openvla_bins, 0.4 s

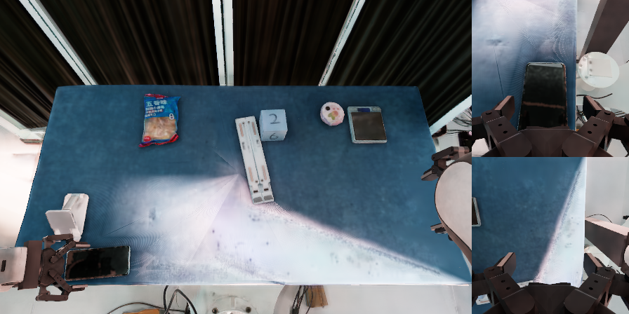R 355 81 567, -1 38 92, -4 92 -38, 85. L -368 266 768, 63 22 75, 11 92 -36, 85. Camera 870, 1 -38 -93

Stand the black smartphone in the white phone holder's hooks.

128 128 128 128 128 128 255 128 128 128 128 128 128 255
